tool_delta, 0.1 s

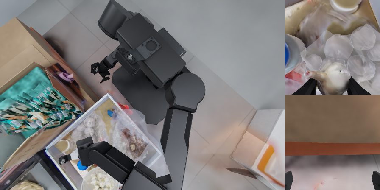R -337 992 285, -69 56 -46, -63 -16 76, 99. L -274 709 -149, -40 92 -4, -29 -9 95, 39. Base. Camera 801, 0 99 15, 100 0 0

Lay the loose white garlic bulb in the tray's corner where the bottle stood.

R500500500500500500500 L512503507497500501495 B500500500
